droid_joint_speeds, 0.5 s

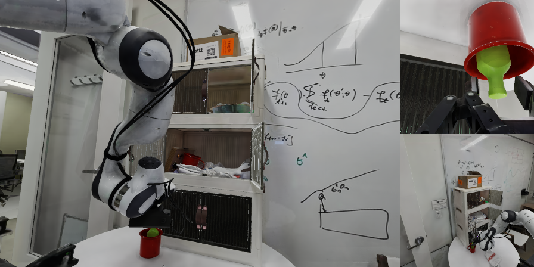R joints -23 72 23 -104 -19 202 -30, 681 85 117, 56 30 -77, -48 88 0, 48. Camera 3 -410 423, 91 41 8, 41 -91 4

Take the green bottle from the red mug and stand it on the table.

[0.00, 0.01, 0.00, 0.02, 0.00, 0.00, 0.00, 0.49]
